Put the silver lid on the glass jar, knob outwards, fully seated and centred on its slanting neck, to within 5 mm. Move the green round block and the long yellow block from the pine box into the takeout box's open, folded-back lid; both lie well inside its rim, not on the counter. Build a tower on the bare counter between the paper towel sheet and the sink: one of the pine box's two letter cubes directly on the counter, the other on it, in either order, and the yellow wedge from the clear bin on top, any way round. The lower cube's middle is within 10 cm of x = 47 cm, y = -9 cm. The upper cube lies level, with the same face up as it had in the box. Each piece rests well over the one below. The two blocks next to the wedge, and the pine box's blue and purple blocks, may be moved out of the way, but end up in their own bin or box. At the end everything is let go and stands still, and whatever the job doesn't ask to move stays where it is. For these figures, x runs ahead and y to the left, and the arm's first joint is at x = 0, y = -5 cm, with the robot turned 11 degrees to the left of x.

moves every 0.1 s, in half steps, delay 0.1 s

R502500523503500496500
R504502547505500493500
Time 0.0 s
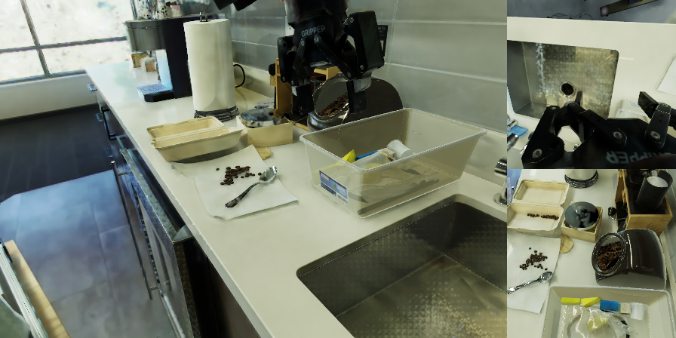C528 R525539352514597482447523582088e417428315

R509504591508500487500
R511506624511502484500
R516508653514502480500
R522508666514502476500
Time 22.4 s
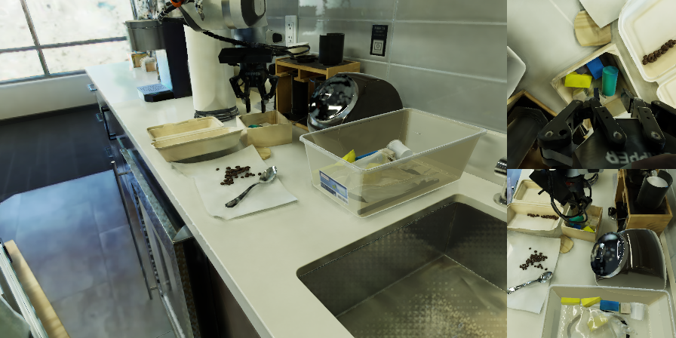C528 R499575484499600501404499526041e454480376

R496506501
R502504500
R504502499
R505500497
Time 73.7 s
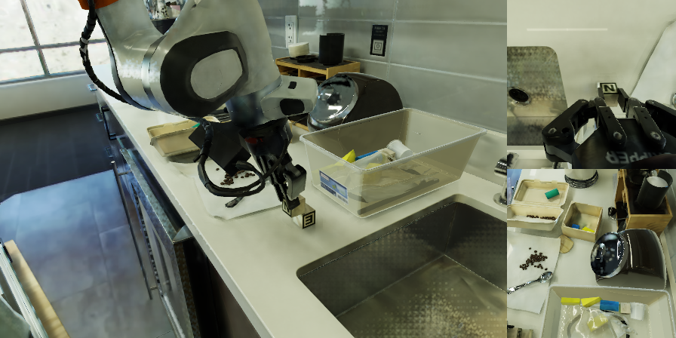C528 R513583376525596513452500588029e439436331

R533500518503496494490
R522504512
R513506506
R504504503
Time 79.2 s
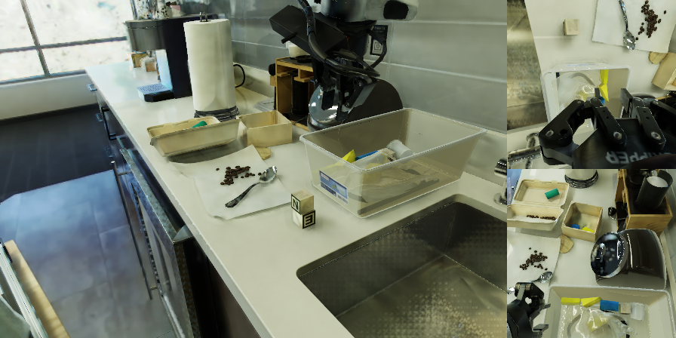C528 R539553401491593534456465583038e447440331

R567596595515496529500
R548600589509498518500
R532592576504498511500
R521582565503500509500
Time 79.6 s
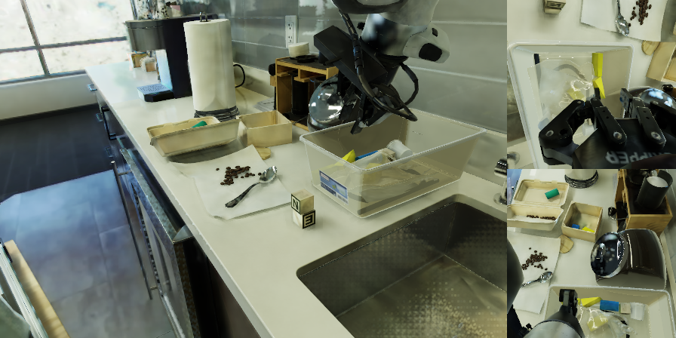C528 R546565410481590539458456580038e462451336

R519558546
R517540533
R514526525
R513520520
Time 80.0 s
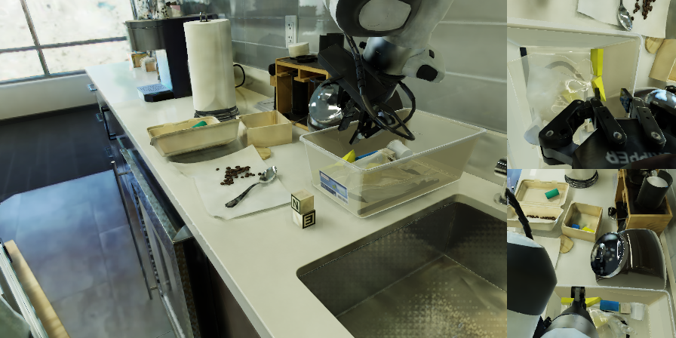C528 R547569414479589540458455579038e466457339

R507520517
R504518511
R501512504
R502504498
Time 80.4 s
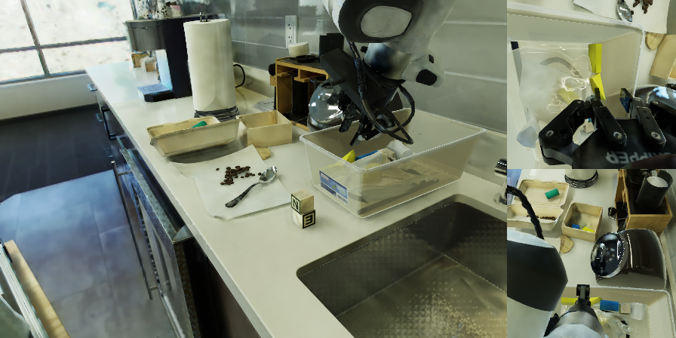C528 R548572417479589540459454579038e468459340

R501498496
R499494496
R497496495
R494496497
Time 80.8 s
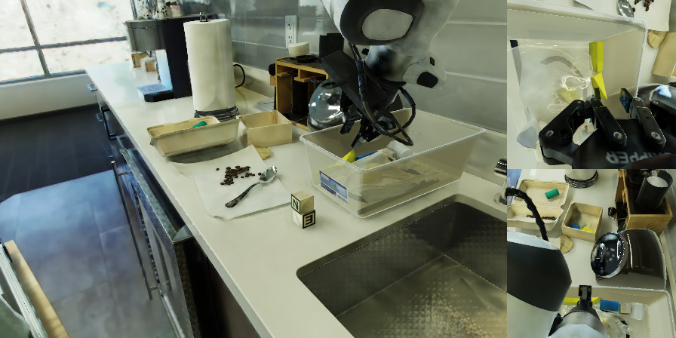C528 R549572417479589540460455580038e468459340

R494496497
R494496497
R494496497
R494496497
R494496497
R494496497
R494496497
R494498497
R496498497
R496500497
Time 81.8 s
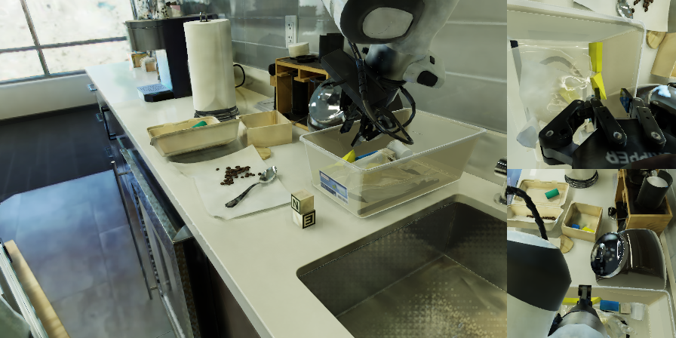C528 R549572417479589540460455579038e468459340

R496500497
hold
hold
hold
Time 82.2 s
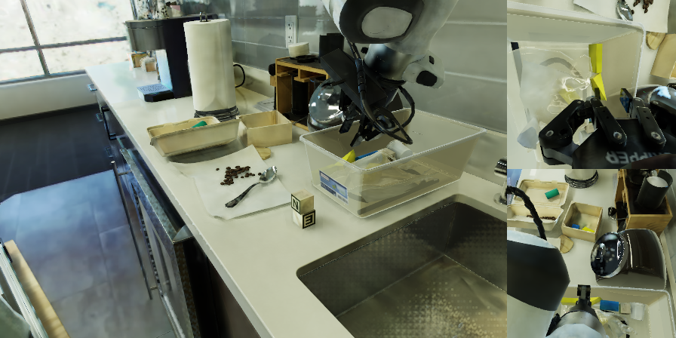C528 R548572416479589540460455580038e468459340

hold
hold
hold
R501518508500500498469
R501534516500498498469
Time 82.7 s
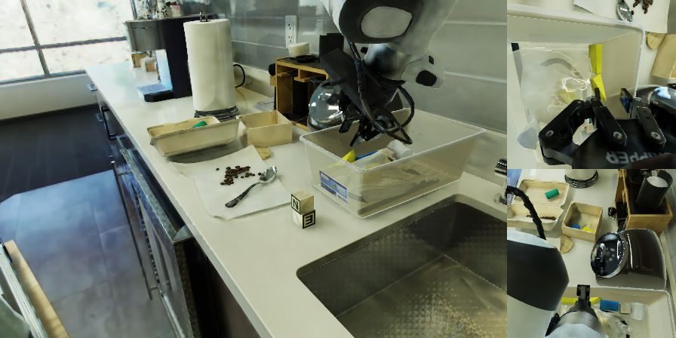C528 R548572416479589540460455580035e468459340

R502548525500498498465
R507558532500498498475
R513566533503500496485
R519568532503500496495
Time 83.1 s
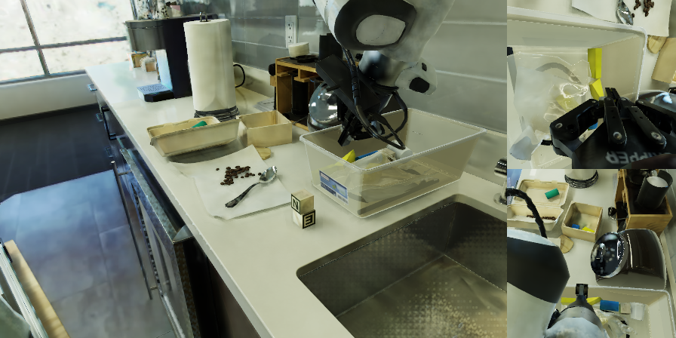C528 R545577418477589539460455580000e469461342

R526564529
R532560528505500495500
R534556524505500495500
R532554524505500495500
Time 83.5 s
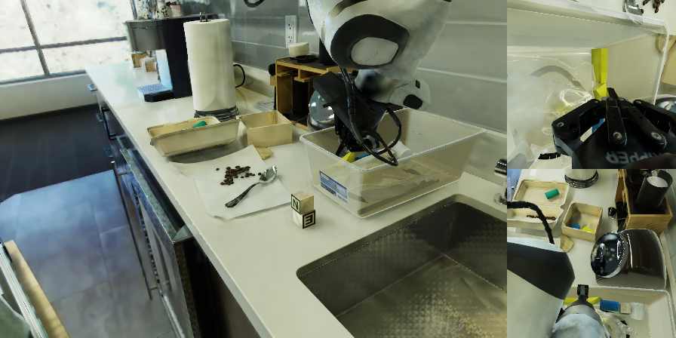C528 R545584419477589538460455580000e471464343

R530542523505500495500
R527530523505500495500
R525522519499498492500
R524522512492498488500
